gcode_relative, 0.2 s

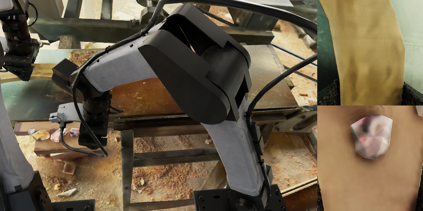R 223 131 -5, -1 19 -98, 100 -3 -1, 87. L 430 345 41, 0 24 -97, 100 1 1, 61. Camera -88 3 564, 57 -8 -82, -9 -100 4

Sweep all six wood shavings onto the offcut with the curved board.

T1 G91 G1 X0.0 Y0.0 Z0.0 A0.0 B0.0 C0.0 S45.7
T2 G91 G1 X0.0 Y-0.2 Z-0.7 A-0.1 B-0.2 C0.1 S57.6
